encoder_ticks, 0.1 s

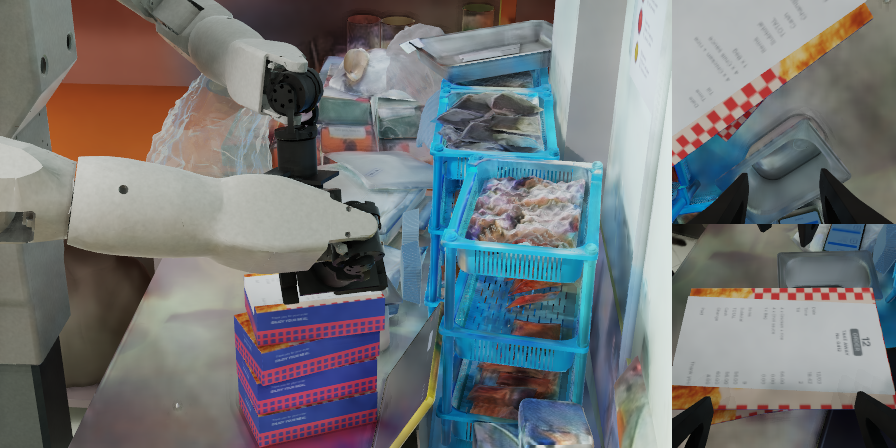R joints -32 -45 44 72 -11 12 85, 558 -241 249, -25 69 -68, 94 34 -1, 90. L joints 39 19 -65 -90 -39 39 80, 508 -86 244, 4 -18 -98, -95 31 -10, 43. Camera 685 -1462 938, -8 89 -44, 100 9 0
1679,1534,2553,2863,1926,2187,3010,90,2490,2263,1311,1025,1607,2496,2961,43

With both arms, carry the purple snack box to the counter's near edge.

1669,1532,2549,2844,1921,2202,3022,90,2489,2245,1312,1040,1597,2494,2959,45
